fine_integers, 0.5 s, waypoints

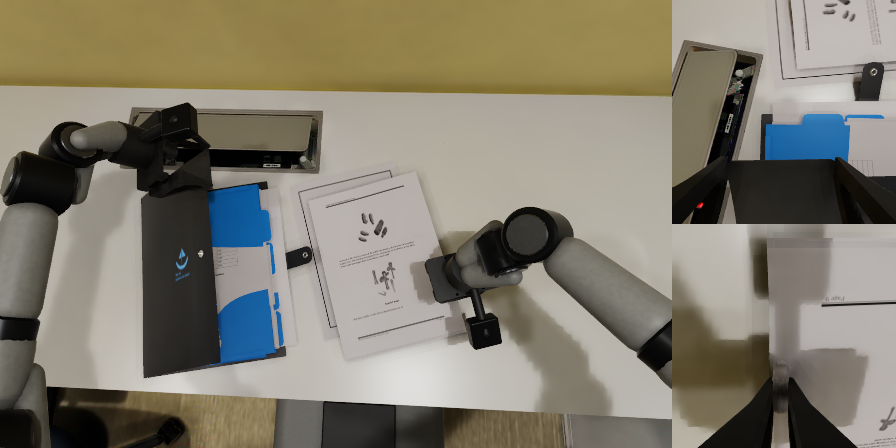R 394 -144 48, -1 1 -100, -28 96 1, 8. L 542 261 172, 12 -62 -77, -98 -19 0, 65. Camera 259 10 801, 29 6 -95, 5 -100 -5
39400,-14363,4786,4427,-31008,-171,840,54239,26114,17194,20184,-16586,7157,6548

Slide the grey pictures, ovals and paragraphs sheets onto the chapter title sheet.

41952,-11592,4262,4462,-31045,-124,0,54247,26118,17192,20192,-16562,7167,5471
